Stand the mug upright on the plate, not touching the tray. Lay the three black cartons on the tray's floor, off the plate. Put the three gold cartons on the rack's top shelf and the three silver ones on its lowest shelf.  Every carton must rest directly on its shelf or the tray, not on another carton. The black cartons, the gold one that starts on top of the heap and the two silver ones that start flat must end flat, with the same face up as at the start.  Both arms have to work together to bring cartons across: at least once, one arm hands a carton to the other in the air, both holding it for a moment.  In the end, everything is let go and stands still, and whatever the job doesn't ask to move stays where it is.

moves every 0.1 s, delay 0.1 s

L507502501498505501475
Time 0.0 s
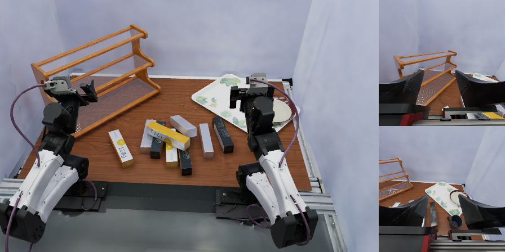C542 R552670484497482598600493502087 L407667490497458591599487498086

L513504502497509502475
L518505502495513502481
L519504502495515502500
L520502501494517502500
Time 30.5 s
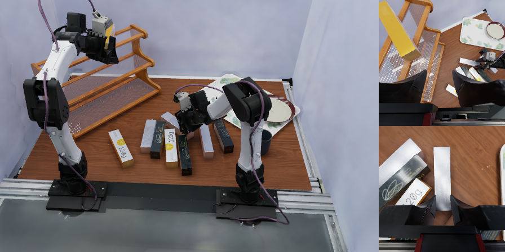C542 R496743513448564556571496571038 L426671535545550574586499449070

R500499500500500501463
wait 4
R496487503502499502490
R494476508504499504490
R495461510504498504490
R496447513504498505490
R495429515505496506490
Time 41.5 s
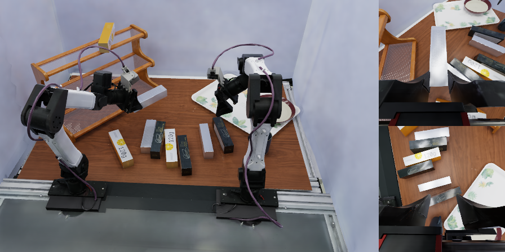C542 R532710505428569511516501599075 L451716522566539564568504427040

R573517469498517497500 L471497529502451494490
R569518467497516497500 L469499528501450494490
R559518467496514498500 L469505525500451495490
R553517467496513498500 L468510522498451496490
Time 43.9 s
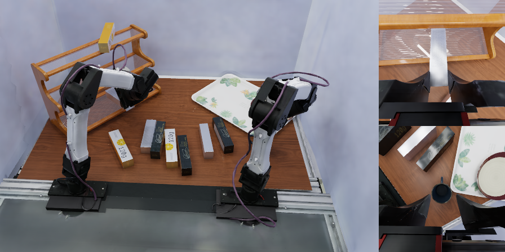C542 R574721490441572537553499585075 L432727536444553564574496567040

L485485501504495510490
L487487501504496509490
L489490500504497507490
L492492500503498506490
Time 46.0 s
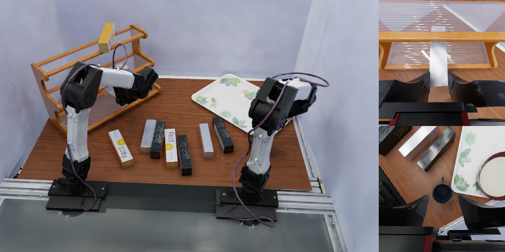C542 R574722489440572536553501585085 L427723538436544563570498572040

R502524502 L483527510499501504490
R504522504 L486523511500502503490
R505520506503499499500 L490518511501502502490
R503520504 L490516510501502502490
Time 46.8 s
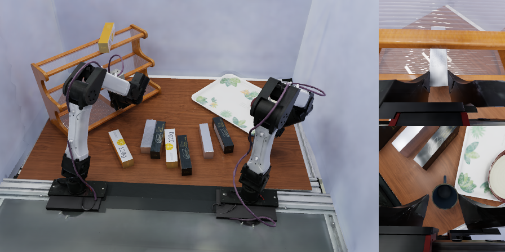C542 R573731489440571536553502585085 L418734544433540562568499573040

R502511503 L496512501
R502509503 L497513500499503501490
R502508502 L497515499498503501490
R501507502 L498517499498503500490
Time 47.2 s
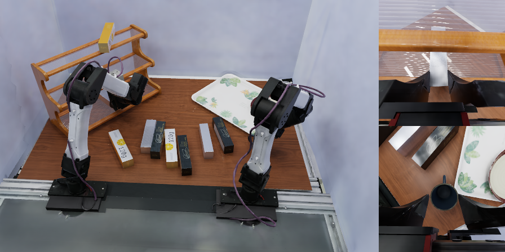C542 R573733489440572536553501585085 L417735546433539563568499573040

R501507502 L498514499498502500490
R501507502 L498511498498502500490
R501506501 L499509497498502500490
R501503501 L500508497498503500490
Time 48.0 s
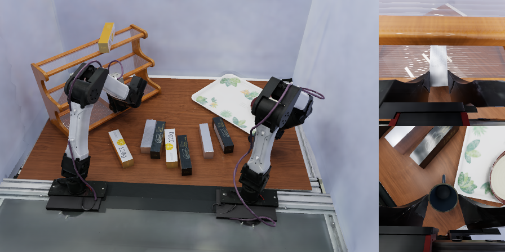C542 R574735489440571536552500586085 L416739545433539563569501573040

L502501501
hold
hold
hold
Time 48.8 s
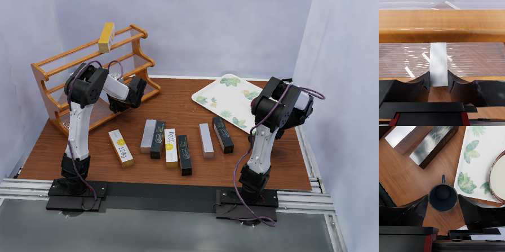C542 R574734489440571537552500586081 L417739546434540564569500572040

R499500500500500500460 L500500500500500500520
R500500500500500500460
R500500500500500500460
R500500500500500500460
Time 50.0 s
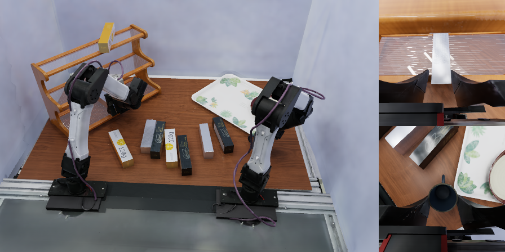C542 R574734489440571537552500586070 L417740543433542562569504572059

R488452493503503504490 L526473471
R498451508504505501490 L535470469502502501500
R507453522504507500490 L543466469504504500500
R516462541503509500490 L556467465504508500500
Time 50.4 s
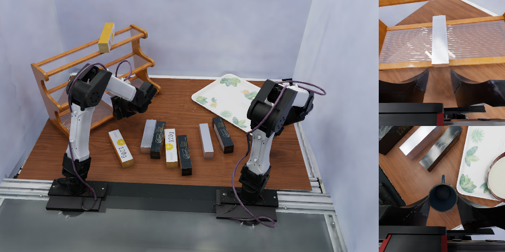C542 R572724488441571539555500584070 L428738533436544563573508568059

R520470553502511500490 L564469462504511500500
R524477569500514501490 L569471461504513499500
R530480581500516501490 L569474461504513499500
R536478592501519499490 L568479462503513500500
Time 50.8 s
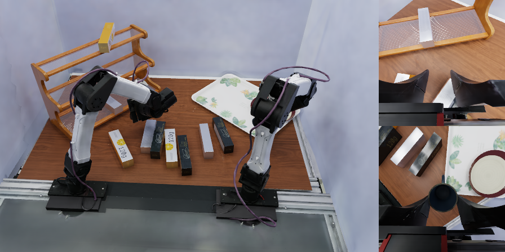C542 R578719503444571543563503577070 L452732522449544574583503556059

R540475597502520497490 L568484463502513501500
R539474592502520497490 L567491463501514503500
R536474586503520497490 L567493462501514503500
R531476572503517497490 L568493462501514503500
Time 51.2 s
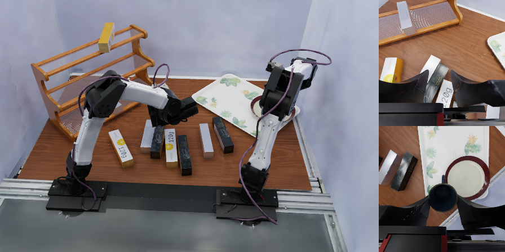C542 R587716527451572550574504567070 L473729513461545581590501543059

R526477562503516496490 L570492462501515502500
R522479553504512496490 L568494462501514502500
R518480547506510495490 L564496462501514502500
R513490535505507496490 L557497465500512502500
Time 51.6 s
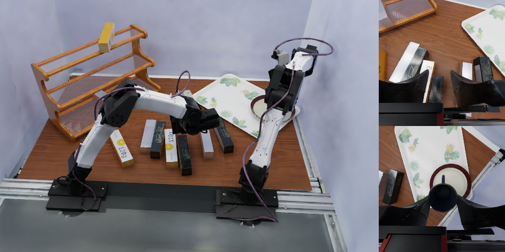C542 R594714544458572555582504557070 L497728502476545586596499527059

R509498525503506496490 L551499468500511502500
R507497519504504495490 L542501472500509502500
R507491518506502494490 L537503475500508501500
R507486518507501494490 L524508480500506503500
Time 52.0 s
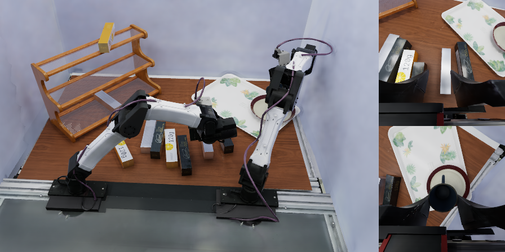C542 R595717547460573555585507552070 L517729493488545589599495515059

R506486517507501494490 L515512485500505504500
R506486516507501494490 L505510489500504505500
R506486516507500494490 L502505492500503504500
R505486515507500494490 L501501494500502503500
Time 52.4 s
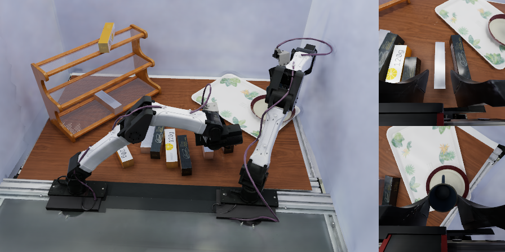C542 R596717548461573556585506552070 L520732490490545589599497513059

R504487512506500495490 L501501494500502503500
R503491508504500497490 L501501494500502503500
R502495503 L501501494
R502496500 L502501494
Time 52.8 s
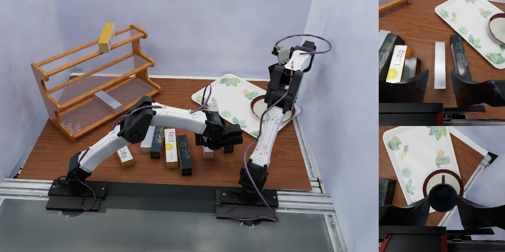C542 R596714551464572559585500552070 L520732490490545589599497512059

L501500496
L500500498
hold
L499498502
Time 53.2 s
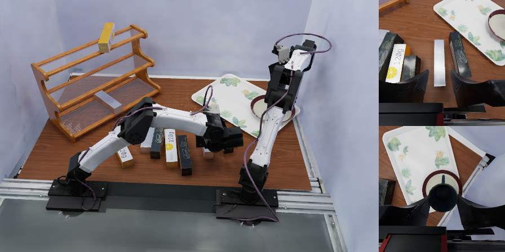C542 R597713552464571560585499552070 L521732488491545589599499510059

L499498502
L499498501
hold
hold
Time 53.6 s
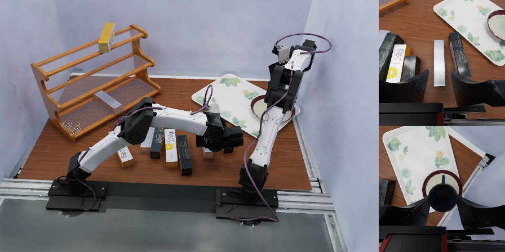C542 R597713552464571560585499552070 L521732488491545589599499510059

hold
hold
hold
hold
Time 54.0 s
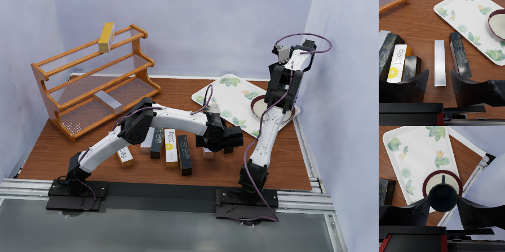C542 R597713552464572560585499552070 L520732488491545589599499510059

hold
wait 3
R500508500 L500507502500499500500
R500516500 L499514504500498501500
R499526500 L499523504
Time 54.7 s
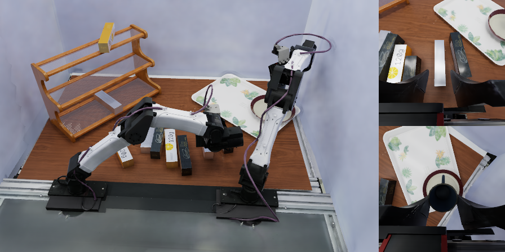C542 R597714551464572560585500552070 L520732488491545589599500510059

R499534500 L499528503
R500526501 L499521503
R502520503504499499490 L499519503
R502516505505499498490 L499520503
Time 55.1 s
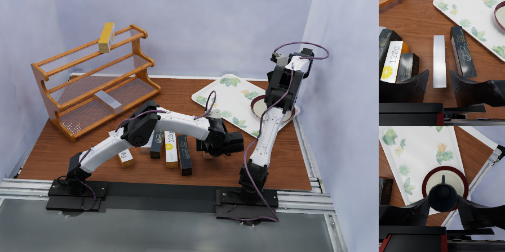C542 R596722550463573557585503552070 L521738488490545589599502510059

R501517504504499498490 L498521503
R500516502503499499490 L497521503
R500512503503499499490 L496519503
R501512502503499499490 L497517503
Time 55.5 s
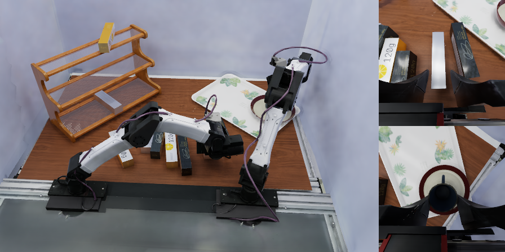C542 R596727551463572558585501552070 L521742488490545589599502510059

R499512501 L497515503
R499514500 L497513503
R499514500 L496511502
R499513501 L495509502
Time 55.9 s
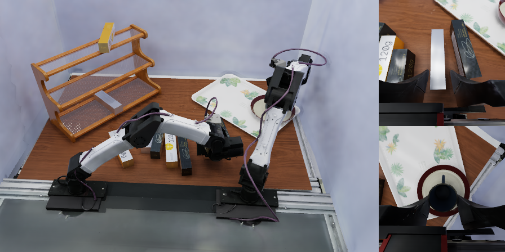C542 R596729551464572559585500552070 L521744488490545589599501510059

R499511501 L495508502
R498510500 L495508502
R498510499 L496506503
R498511499 L498503503
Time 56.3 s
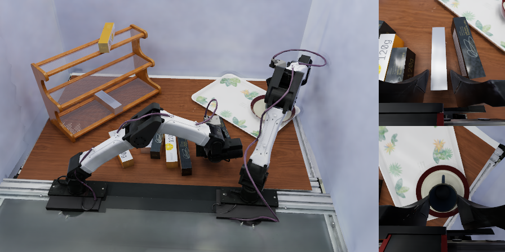C542 R597730551464571560585499552070 L521746488490545589599502511059

R498510498 L499500503
R498510499 L499499503
R498508499 L499498502
R498504500 L499498501
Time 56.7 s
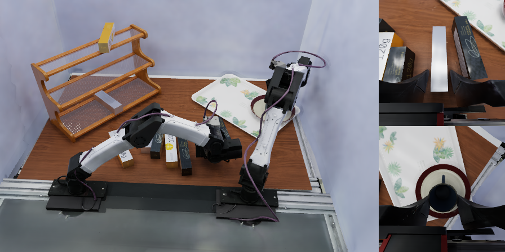C542 R596732551464572560585499553070 L520747489490545589599501511059

L500498500
L500498500
L500498499
L500498499
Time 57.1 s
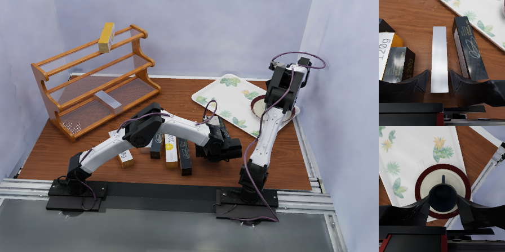C542 R597732551464571560585498553070 L520747489489545589599501512059

L500498500
L500498500
L500498500
L500498500
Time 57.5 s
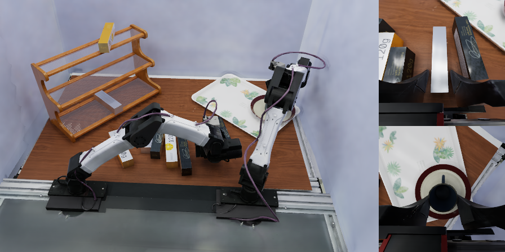C542 R596732551463571560585499553070 L520747489489545589599501512059

L500498500
L500498500
L500498499
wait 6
R500501499500500500515 L500498500500500500460
R500501499500500500515 L501498500500500500460
R500501499500500500515 L501498500500500500460
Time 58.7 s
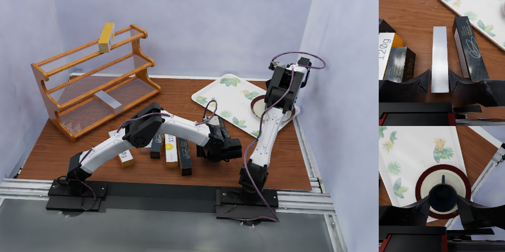C542 R596732551463570560584499554082 L520747489489545589599501512031

L502498500500500499470
R501502498 L502499500500500499470
R501502498 L502499500500500499470
R501502498 L502499500
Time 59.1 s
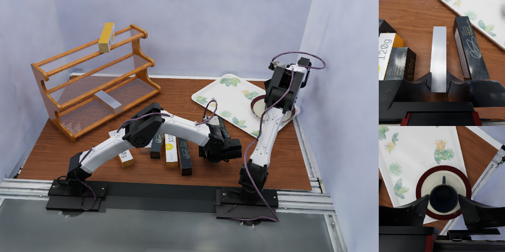C542 R596732551462570560584499554084 L520747489489545589599502512031

R502501499 L502499500
R502500500 L502499500
R502494495498501499500 L502499500
R501488491496501500500 L502499500
R501476488495501500500 L498485502502500500490
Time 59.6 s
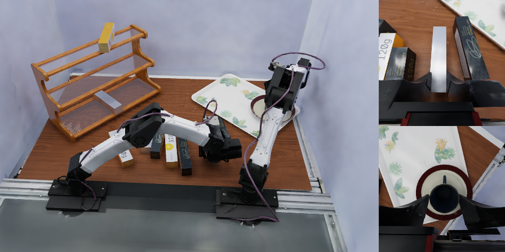C542 R595733551462571560584500554084 L520747489489545589599502512031

R502464486495501500500 L495471504505500501490
R504449486496501499500 L488456504505499501490
R505440485496502498500 L484440504505499500490
R505434484496504496500 L470427505504497499490
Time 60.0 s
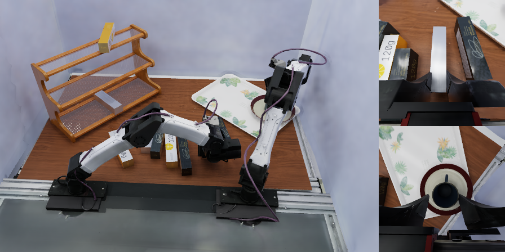C542 R595727549461573556584503554084 L518745489487545589599505512031

R505431483495506495500 L458422506504494498490
R497431486496509494500 L434432510504489502490
R488433489496512494500 L415449515504485506490
R469447486495516496500 L410470523503481509490
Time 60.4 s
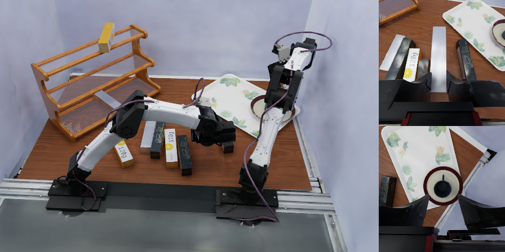C542 R597709549468575558586498551084 L509723489485544589599499517031

R453457483495517497500 L414481528504478510490
R443472475496517499500 L432491543505475505490
R445482470498518500500 L443500554505474502490
R452493467500518500500 L446506565504476500490
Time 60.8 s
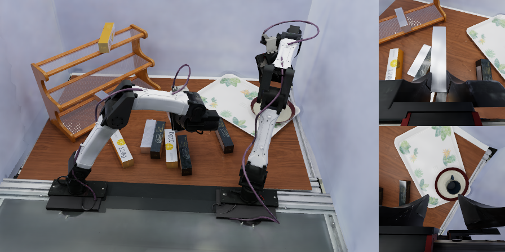C542 R581700543475579555590499543084 L487717499464542583592502538031

R457498468502518499500 L448513572502479499490
R458503465503517499500 L446518571499484500490
R456504462504516499500 L446521568497488500490
R452506458506515500500 L448521561495492500490
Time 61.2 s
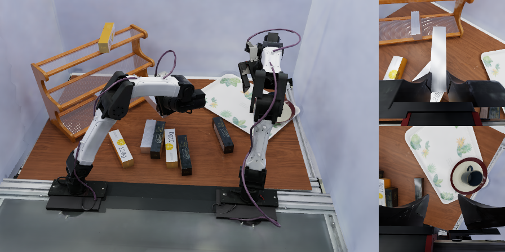C542 R564703529480582554594500534084 L470719520446542572579498561031

R452507457507515500500 L454514556496494498490
R454509456507515500500 L460508551497496496490
R455511457507515500500 L464505548498497495490
R455513458507516501500 L468506542498498496490
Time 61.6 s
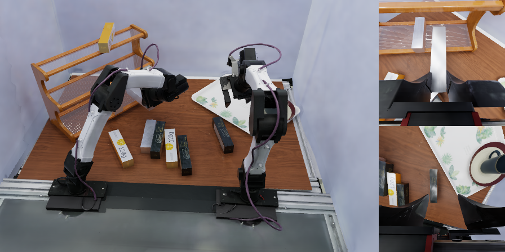C542 R545708511483581556596500529084 L453725538438544564572500570031

R455515457507516501500 L470507538499499498490
R457515459507517502500 L477509527
R459515461507517502500 L483512518499502501490
R463515464507518503500 L492512509498503501490
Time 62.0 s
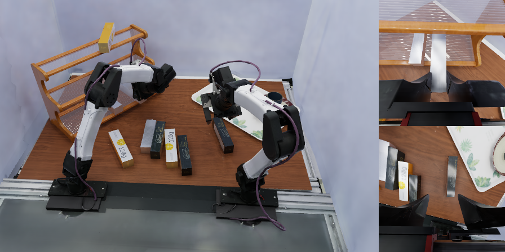C542 R525715490484579559596499528084 L441727550435545561568499573031

R464515466508518503500 L499508504499503500490
R466516468508517503500 L501505503
R466515469509516503500 L500506501
R469516473508515502500 L499506500
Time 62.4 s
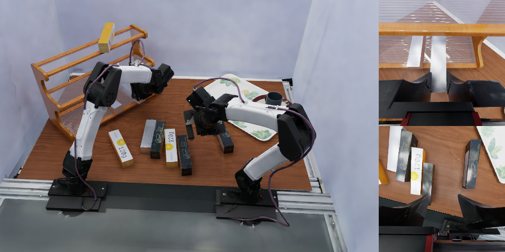C542 R512720477483578561596500527084 L441727551435544562569499572031

R472517476508515502500 L499506499
R477518481508514501500 L499505499
R480517484508512502500
R490518492508511500500
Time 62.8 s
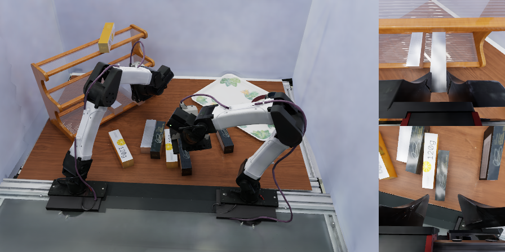C542 R499727464484576563597501524084 L441730550436545562570501571031

R497519499507510500500 L500497501
R503513506507509500500 L500496501
R504506509507508500500 L500496500
R503499510507506500500 L500496500
